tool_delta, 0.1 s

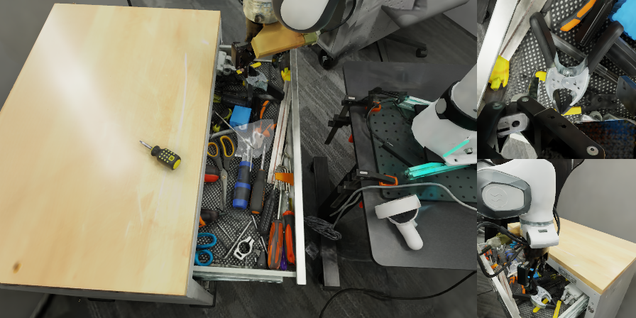R 58 590 551, 1 100 -1, -92 1 -40, 76. Camera 559, 1 89 45, 100 -1 0

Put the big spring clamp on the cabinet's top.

R492501501500499501501
